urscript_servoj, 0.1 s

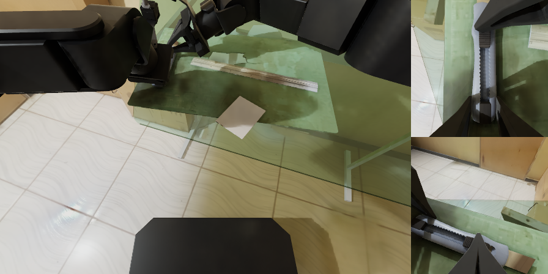R joints -78 7 89 -45 -67 60 11, 632 117 28, -15 87 -47, 99 17 -1, 0. L joints 78 -37 -90 123 82 77 -59, 544 134 16, 45 -8 -89, -16 -99 0, 30. Torso joints 180. Base. Camera 218 26 312, 50 0 -87, 0 -100 0
servoj([-1.3646, 0.1213, 1.5501, -0.7796, -1.1740, 1.0542, 0.1972]) # right
rq_move(255) # right
servoj([1.3549, -0.6398, -1.5732, 2.1526, 1.4237, 1.3493, -1.0242]) # left
rq_move(180) # left
set_torso([0.180])
set_base([0.000, 0.000, 0.0000])

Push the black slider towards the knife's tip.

servoj([-1.3733, 0.1239, 1.5537, -0.7934, -1.2096, 1.0226, 0.2526]) # right
servoj([1.3591, -0.6416, -1.5724, 2.1529, 1.4233, 1.3469, -1.0250]) # left
rq_move(255) # left
set_base([0.000, 0.000, 0.0001])
